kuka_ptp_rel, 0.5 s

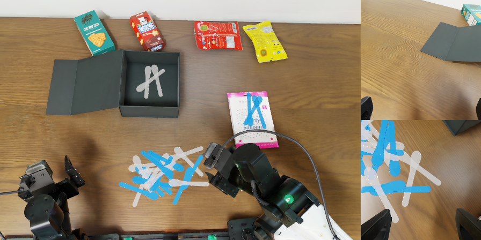R joints 34 40 29 -41 -4 -18, 179 -120 134, 48 39 -79, 77 -62 15, 59. L joints 11 1 7 -29 -3 -7, 211 304 135, 89 25 -39, 30 -95 8, 90. Camera 31 45 924, 33 -10 -94, -11 -99 7

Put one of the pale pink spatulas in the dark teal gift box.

R: PTP_REL {A1 9.42, A2 20.96, A3 15.04, A4 -12.27, A5 1.82, A6 -2.93}
R: GRIP(43.2)
